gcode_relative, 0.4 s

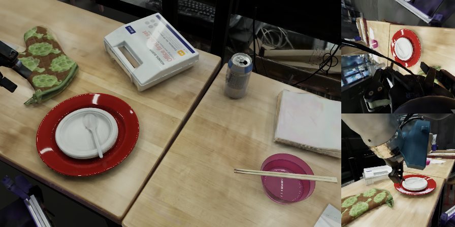R 213 382 157, 42 -58 -70, -39 58 -72, 88. Camera 142 -252 719, 39 48 -78, 78 -63 0

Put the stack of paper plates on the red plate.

G91 G1 X0.1 Y0.6 Z-0.2 A-0.2 B-0.1 C0.0 S88.4
